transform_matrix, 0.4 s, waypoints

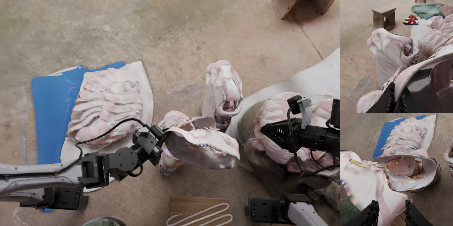R 203 -272 650, 33 74 -59, 50 -66 -56, 28. L 197 3 583, 70 -67 -26, -68 -73 5, 7. Camera -22 -20 1319, 36 2 -93, 6 -100 0
right matrix: 0.803 0.496 0.330 0.203 0.106 -0.664 0.740 -0.272 0.586 -0.560 -0.586 0.650; gripper: 0.028
left matrix: 0.222 -0.681 0.698 0.197 -0.142 -0.731 -0.668 0.003 0.965 0.049 -0.259 0.583; gripper: 0.007

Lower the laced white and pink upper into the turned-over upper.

right matrix: 0.806 0.488 0.333 0.204 0.103 -0.671 0.734 -0.274 0.582 -0.558 -0.591 0.649
left matrix: 0.524 -0.278 0.805 0.170 0.024 -0.940 -0.340 0.002 0.851 0.198 -0.486 0.561; gripper: 0.000
